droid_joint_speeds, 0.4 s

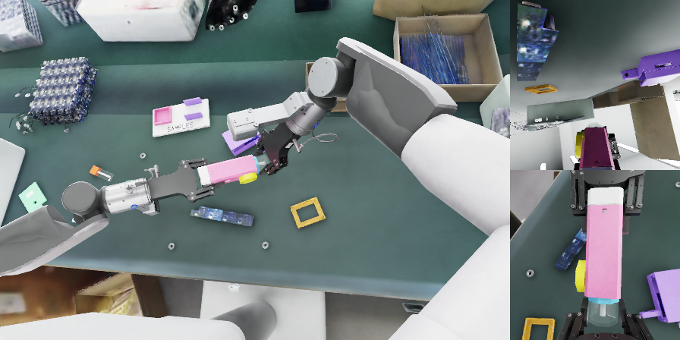R joints 76 47 -95 -82 35 1 69, 387 -90 124, -25 57 -78, 93 37 -3, 35. L joints -20 59 56 -114 144 -2 18, 348 7 151, 35 -88 -31, 94 33 13, 40. Camera 152 -204 737, 33 19 -92, 6 -98 -18

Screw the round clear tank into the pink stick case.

[0.18, -0.34, -0.28, 0.44, 0.25, -0.03, 0.34, 0.69, 0.00, 0.00, 0.00, 0.00, 0.00, 0.00, 0.00, 0.60]
